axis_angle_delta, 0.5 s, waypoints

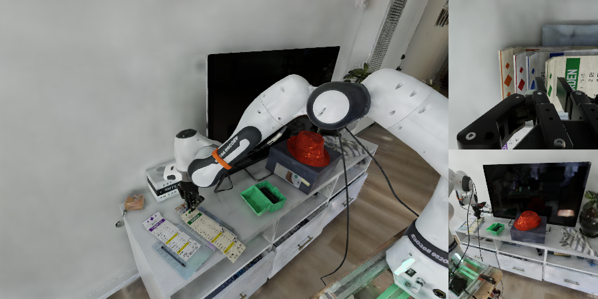R 441 -559 52, -2 1 -100, -39 92 1, 20. Camera 644 51 731, -42 -74 -53, -89 46 5

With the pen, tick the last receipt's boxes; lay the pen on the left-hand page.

position: 3.9 3.7 3.8; rotation: 0.11 0.07 -0.99 23.4; gripper: 2.8
